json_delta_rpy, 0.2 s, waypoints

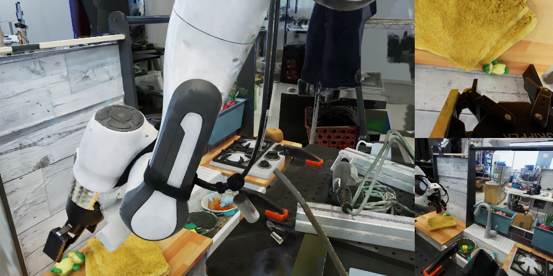R 621 357 188, 48 3 -88, -16 99 -5, 89. Camera 80 676 646, 52 -77 -37, -83 -56 0

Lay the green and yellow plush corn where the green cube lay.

{"arm": {"position": {"x": 5.8, "y": 0.3, "z": -10.0}, "rotation": {"roll": 0.1, "pitch": 0.3, "yaw": -0.1}}}
